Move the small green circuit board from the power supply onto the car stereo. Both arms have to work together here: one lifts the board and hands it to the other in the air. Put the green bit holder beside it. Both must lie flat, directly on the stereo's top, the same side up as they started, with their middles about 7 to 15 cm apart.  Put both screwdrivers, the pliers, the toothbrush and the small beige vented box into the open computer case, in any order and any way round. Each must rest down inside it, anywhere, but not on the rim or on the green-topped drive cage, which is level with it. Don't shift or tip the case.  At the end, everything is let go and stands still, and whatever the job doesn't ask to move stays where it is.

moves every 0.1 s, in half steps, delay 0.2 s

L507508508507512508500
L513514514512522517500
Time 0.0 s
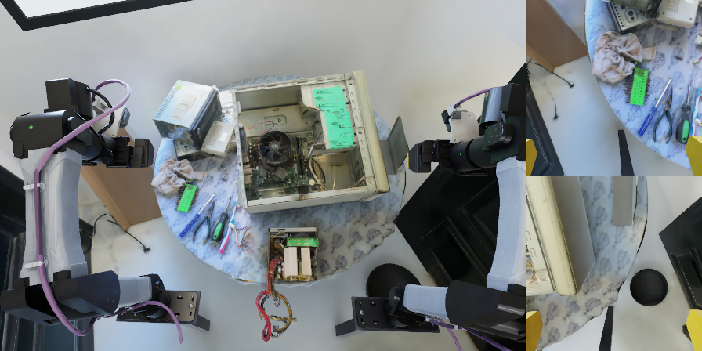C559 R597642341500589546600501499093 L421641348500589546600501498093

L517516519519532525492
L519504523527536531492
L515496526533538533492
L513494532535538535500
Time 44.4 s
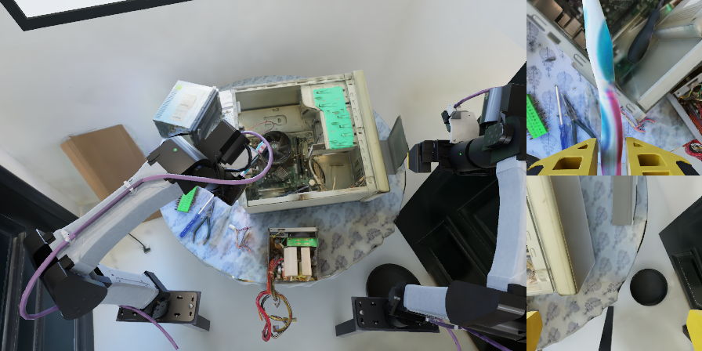C559 R597642341500589546600501499093 L484659336520592534579506439014

L576504537512538511500
L579506539513542513500
L567506534512534511500
L562524532509538514500
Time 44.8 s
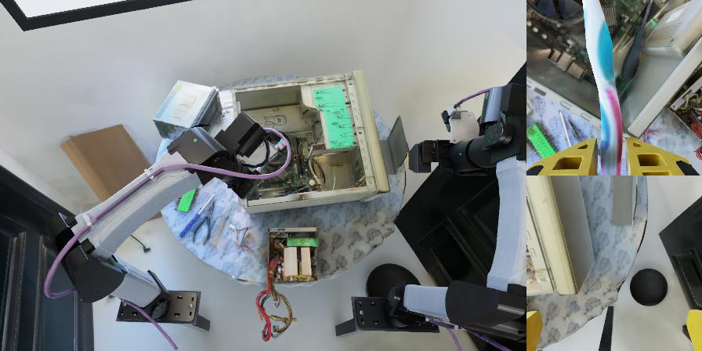C559 R597642341500589546600501499093 L494657341523591536567512427014

L558534535508542516500
L559554543508550518500
L553578543505554520500
L536594538501552521500
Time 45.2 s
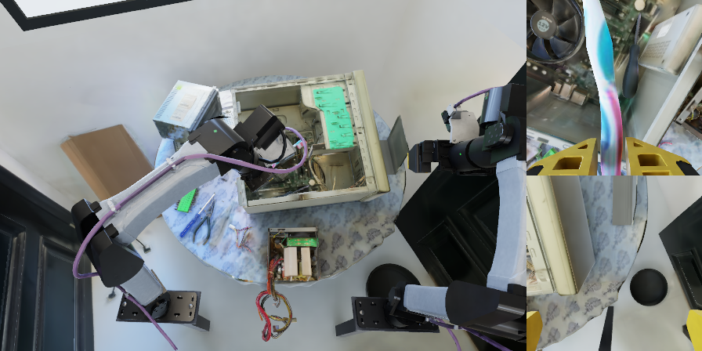C559 R597642341500589546600501499093 L502658345523591536553519417014

L529604535498550518500
L519602530497542516500
L513610527494536513500
L515612526495532510500
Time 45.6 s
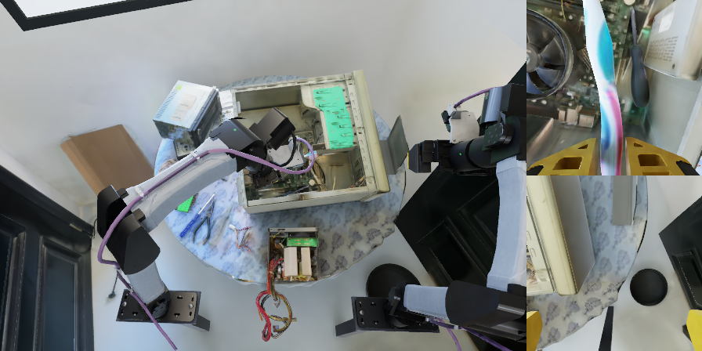C559 R597642341500589546600501499093 L505668350520592533530526408014

L517608524494528508500
L517612524495522504500
L516606522496516499500
L515600520495510498500
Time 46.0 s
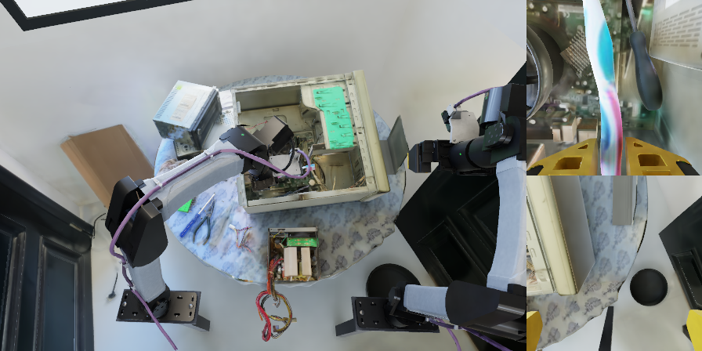C559 R597642341500589546600501499093 L504680353517594529517527405014

L516580516494508496500
L517572513496506495500
L514570510494506496500
L511570507493506498500
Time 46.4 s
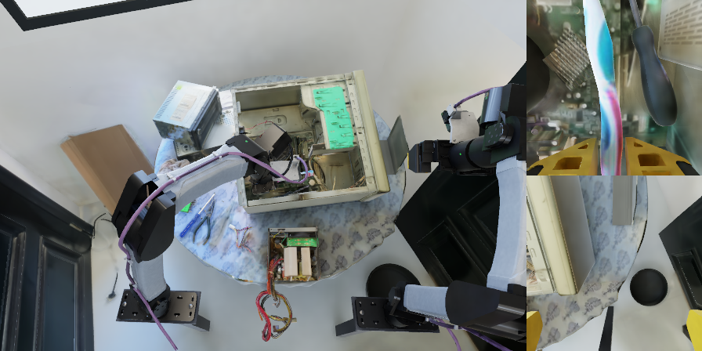C559 R597642341500589546600501499093 L505689356518594529513527405014

L508570506493504498500
L507566502491504499500
L506562500491504499500
L506560500491504499500
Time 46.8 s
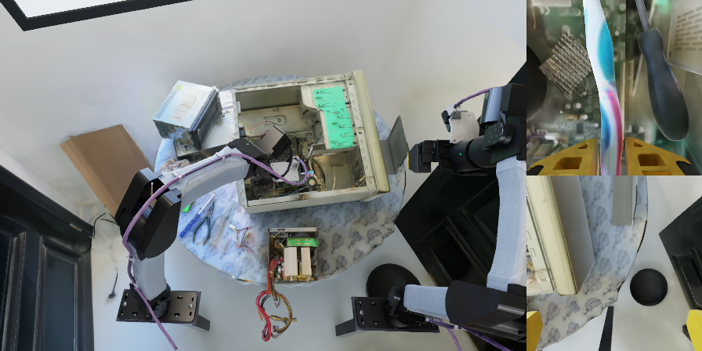C559 R597642341500589546600501499093 L505693358519594530513528405014

L506562498491504499500
L506564498492504501500
L505558496492504501500
L504554494492504501500
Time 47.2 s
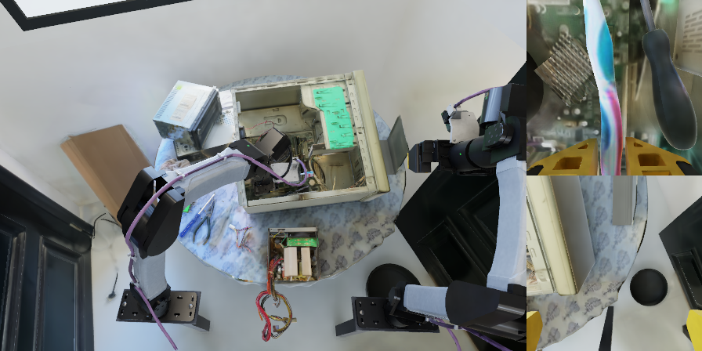C559 R597642341500589546600501499093 L506696359519593530514528405014

L502548493492504501500
L502546493492504501500
L502546493492504501514
L501546491492504501510
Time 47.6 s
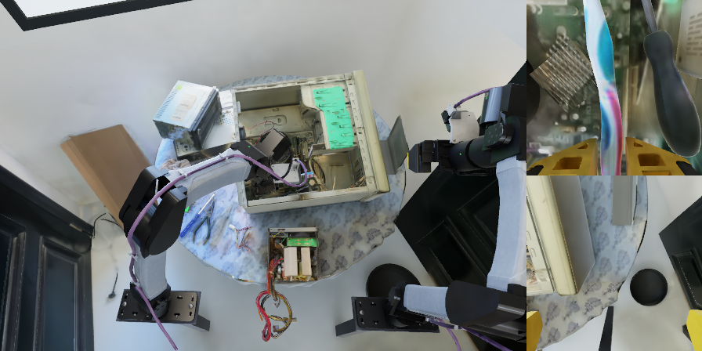C559 R597642341500589546600501499093 L506697359519593530514528405014

L501542491492504501506
L501526496494504500500
L504508499
hold
